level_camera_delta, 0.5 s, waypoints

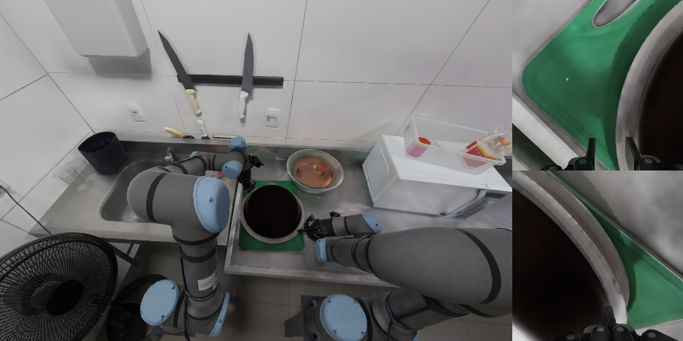R 212 864 377, -73 66 18, 32 56 -76, 0. L -43 872 618, 12 99 -12, 71 -17 -69, 30. Camera 938, 0 76 65, 100 0 0

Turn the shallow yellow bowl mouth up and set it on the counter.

R497511501505504505500 L503501497499500500499
